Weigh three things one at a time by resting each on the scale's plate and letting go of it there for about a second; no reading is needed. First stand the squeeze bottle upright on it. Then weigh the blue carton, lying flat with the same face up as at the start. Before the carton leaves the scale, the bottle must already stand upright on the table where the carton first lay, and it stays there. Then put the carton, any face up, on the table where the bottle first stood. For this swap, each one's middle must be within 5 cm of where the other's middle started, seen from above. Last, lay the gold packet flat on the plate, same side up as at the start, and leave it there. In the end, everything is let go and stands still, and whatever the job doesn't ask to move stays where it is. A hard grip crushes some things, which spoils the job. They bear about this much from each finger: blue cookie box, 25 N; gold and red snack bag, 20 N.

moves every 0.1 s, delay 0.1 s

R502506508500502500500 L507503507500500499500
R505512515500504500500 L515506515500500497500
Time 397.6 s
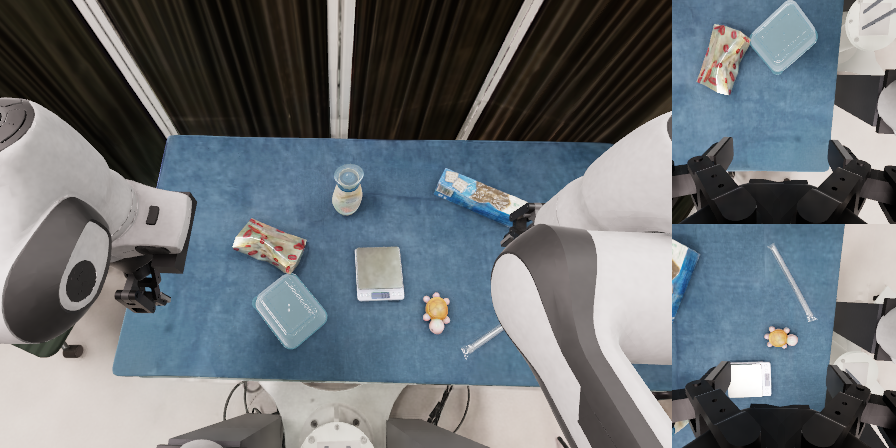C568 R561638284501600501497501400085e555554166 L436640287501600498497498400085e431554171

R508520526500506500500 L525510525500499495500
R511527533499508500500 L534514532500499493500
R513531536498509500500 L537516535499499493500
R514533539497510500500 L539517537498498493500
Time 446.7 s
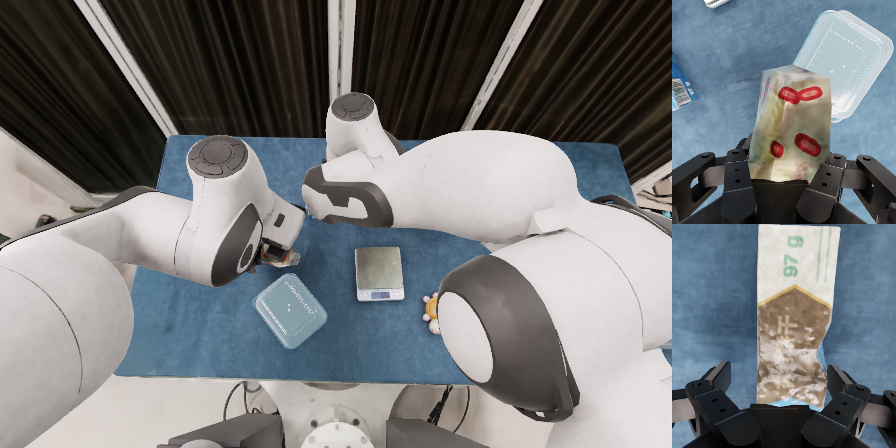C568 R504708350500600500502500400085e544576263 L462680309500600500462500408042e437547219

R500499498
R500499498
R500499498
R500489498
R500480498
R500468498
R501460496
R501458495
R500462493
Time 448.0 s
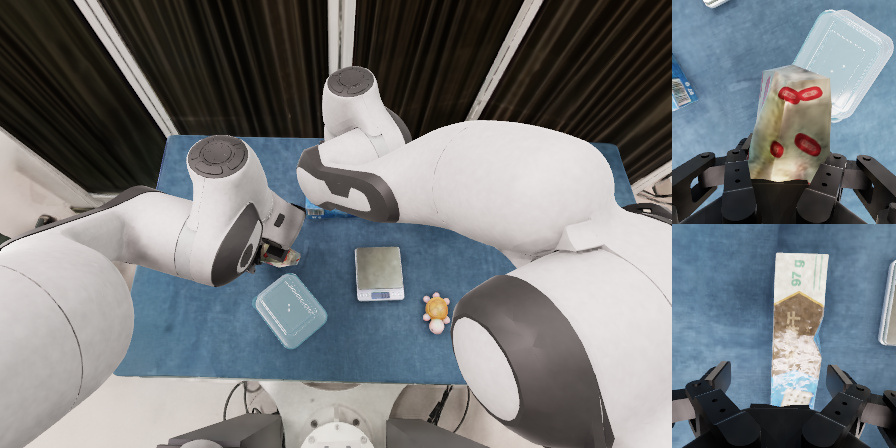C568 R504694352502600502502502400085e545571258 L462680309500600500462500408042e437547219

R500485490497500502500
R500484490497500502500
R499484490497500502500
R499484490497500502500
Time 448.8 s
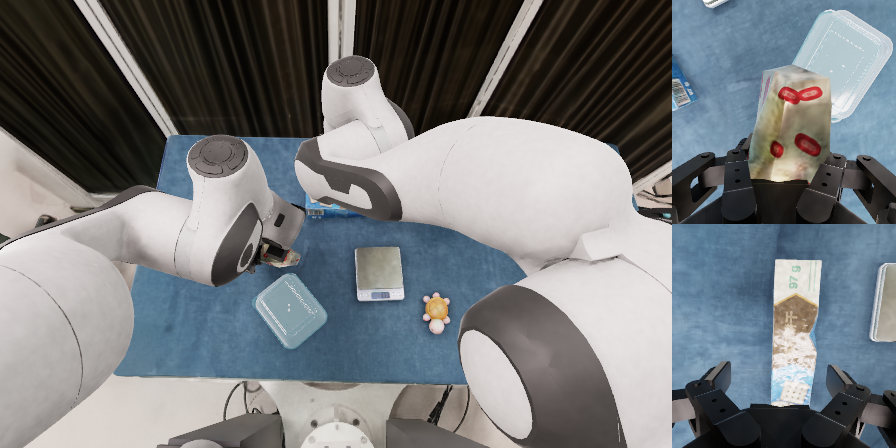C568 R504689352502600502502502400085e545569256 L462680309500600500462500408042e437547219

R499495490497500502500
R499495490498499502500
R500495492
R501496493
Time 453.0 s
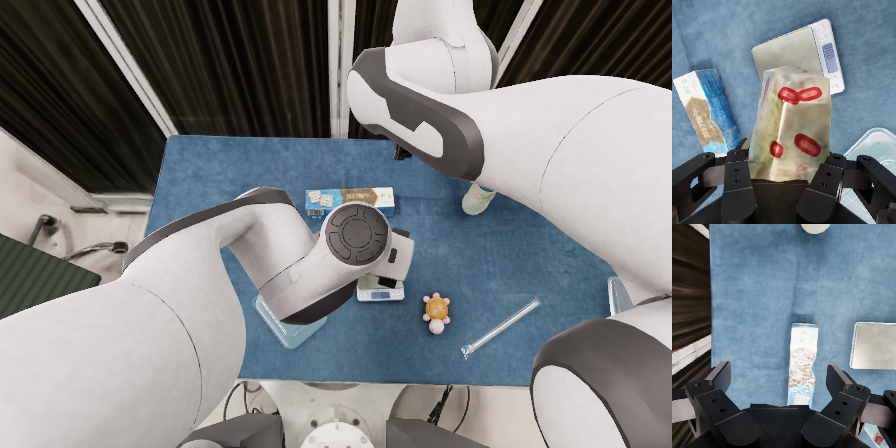C568 R529659360500600502502502400085e554560247 L506679307502596527472527408042e445549223

R536495509 L547525498506496495500
R531497509497499500500 L539535498503497495500
R528499510497499500500 L530542500502497496500
R523500509497499500500 L522546501501498496500
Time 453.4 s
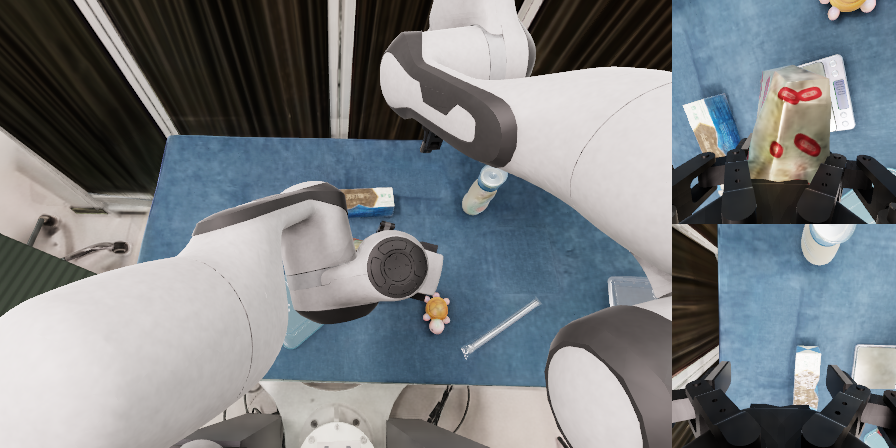C568 R541658363500600503502503400085e556560247 L517685306503594534475534409042e450552230

R520500508497500500500 L517547500500498496500
R513499505497500501500 L515543499499499497500
R507499502497500501500 L513538498499499497500
R503498500497500501500 L513530498499499497500
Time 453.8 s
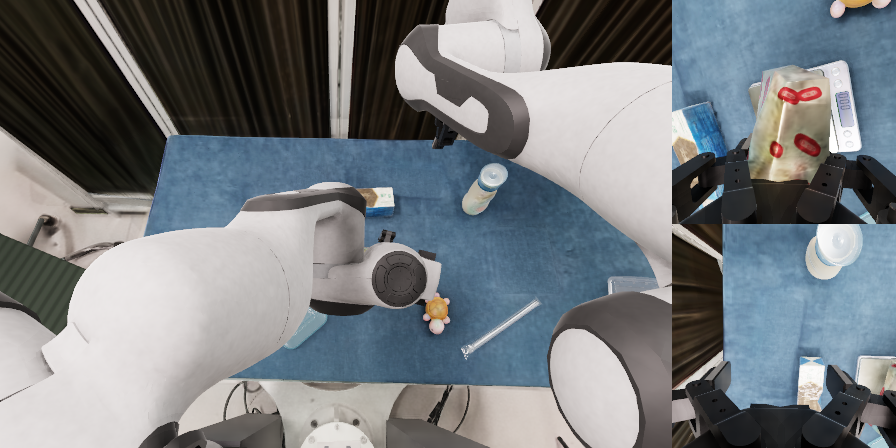C568 R546658365500600503502502400085e558561249 L519696307503594535476534409042e455557239

R501498499497500500500 L513524497500499496500
R501498499497499500500 L513516497500500496500
R501498499497499500500 L512511496500500496500
L511507495499500497500
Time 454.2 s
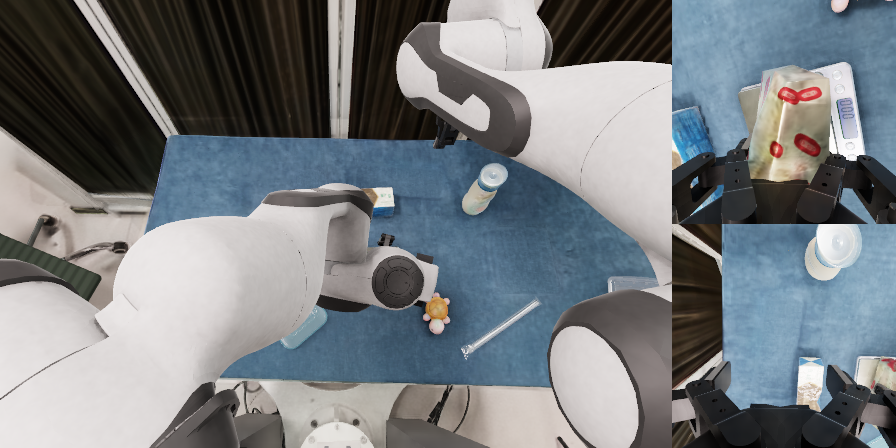C568 R547658365500600501502501400085e558562249 L519702308503594535476534409042e458560243

L510505495499500497500
L510505494499500497540
L510505494499500497540
L508506494499499498540
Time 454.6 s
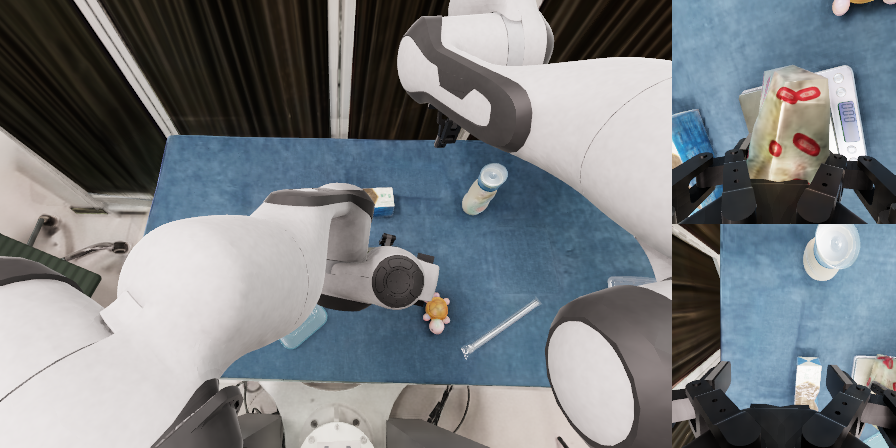C568 R547658365500600500502500400085e558562250 L520702308504594534476534409048e459560243

L505505496500499498532
L503503499500500499523
L501501501500500500514
L499500502500500500505
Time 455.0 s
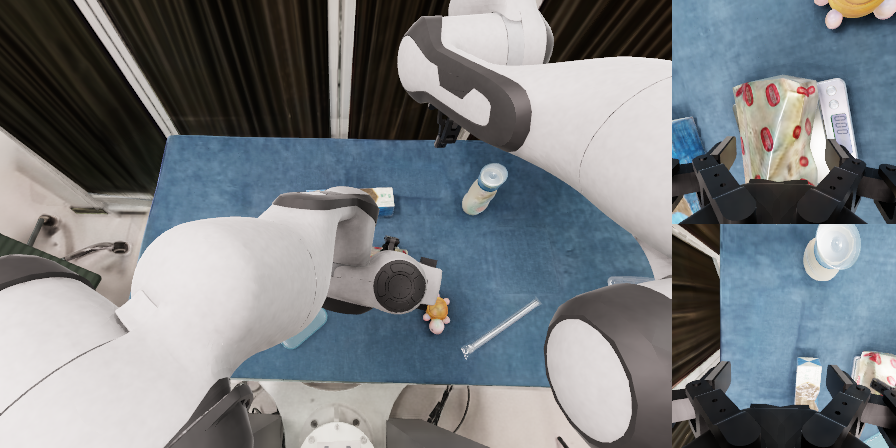C568 R547658365500600500502500400085e558562250 L522703306505594534478534409082e460561244

hold
hold
hold
hold
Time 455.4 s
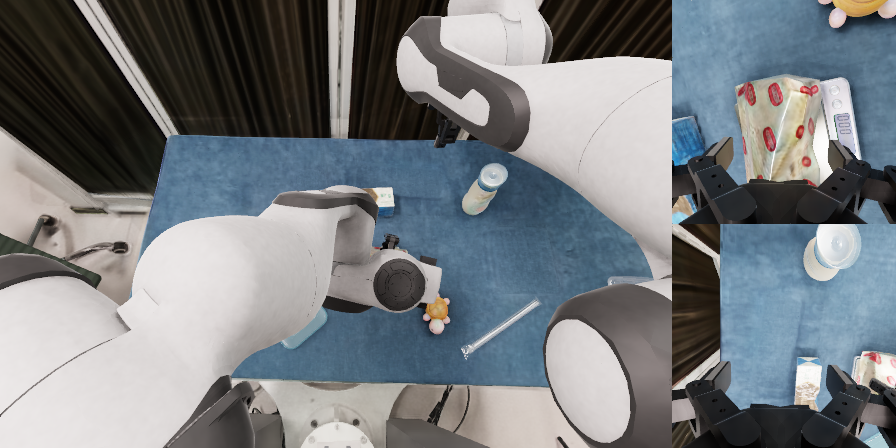C568 R547658365500600500503500400085e558562250 L522703307505594534478534409085e460561244

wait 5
L499492496
L499484493
L498470488
L496458483
L493460484
L488460484
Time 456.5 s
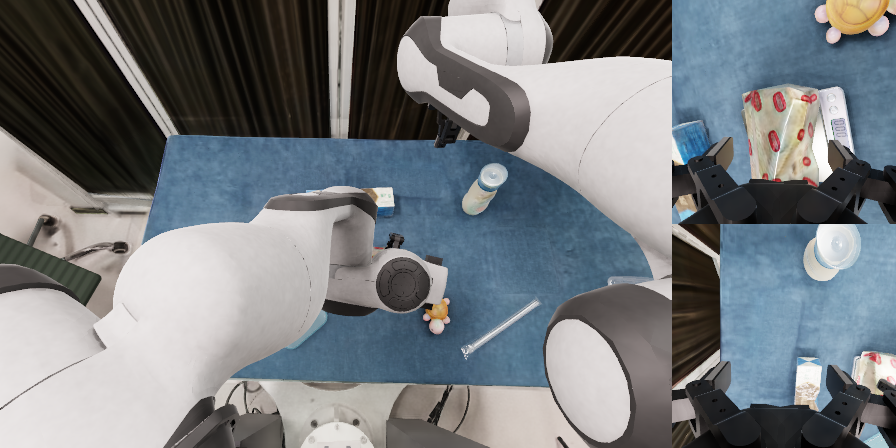C568 R547658365500600500503500400085e558562250 L524698305507594534478535409085e458559241

L487464483
L487468483
L487472484
L487477486
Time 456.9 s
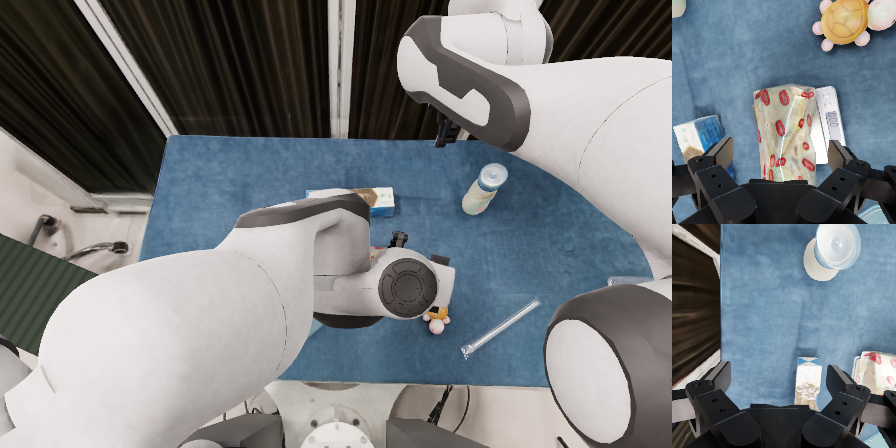C568 R547658365500600500503500400085e558562250 L524688302508594534478535409085e453554233

L488481487
L488484489
L489486490
L490487490
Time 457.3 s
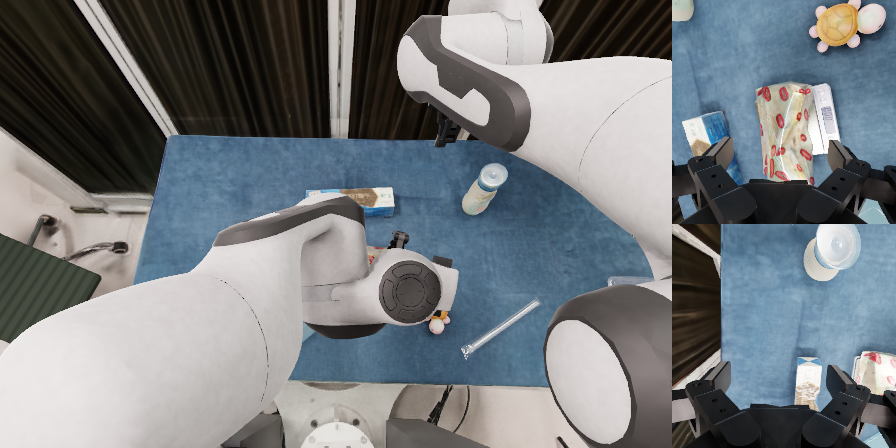C568 R547658365500600500503500400085e558562250 L523683300507593535478536409085e450551227

L490487490
L491487490
L491490491
L491493492
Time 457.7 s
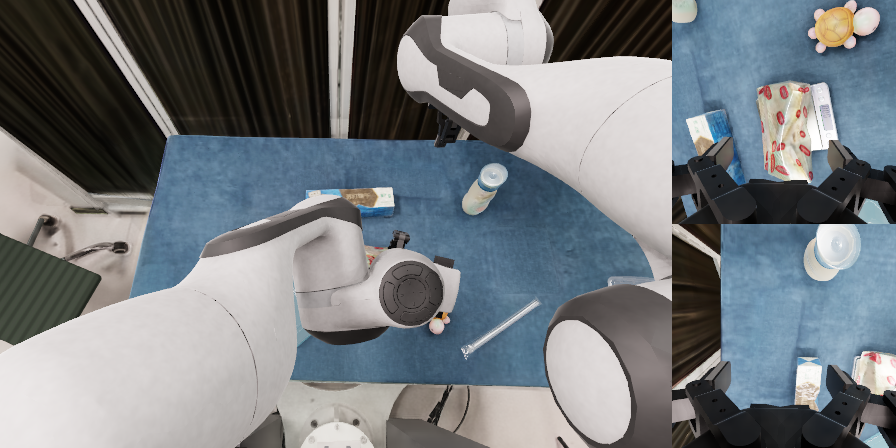C568 R547658365500600500503500400085e558562250 L523680299507593535478535409085e449550225

L491496493
L491497493
L492498494
L493497495
